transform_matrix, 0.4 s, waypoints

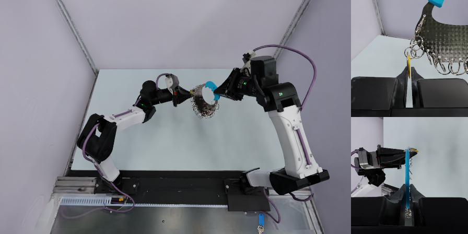R 277 -139 395, 65 52 -56, 5 -76 -65, 7. L 358 -42 272, 27 -96 6, -96 -27 0, 4. Camera -184 8 967, 52 2 -86, 1 -100 -1
right matrix: 0.761 0.051 0.647 0.277 -0.391 -0.760 0.520 -0.139 0.518 -0.648 -0.558 0.395; gripper: 0.007
left matrix: -0.014 -0.963 0.269 0.358 0.061 -0.269 -0.961 -0.042 0.998 0.003 0.063 0.272; gripper: 0.004

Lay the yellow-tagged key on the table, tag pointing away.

right matrix: 0.771 0.018 0.637 0.275 -0.430 -0.723 0.541 -0.133 0.470 -0.691 -0.549 0.403; gripper: 0.000
left matrix: -0.008 -0.959 0.284 0.360 0.084 -0.283 -0.955 -0.048 0.996 0.016 0.082 0.274; gripper: 0.000
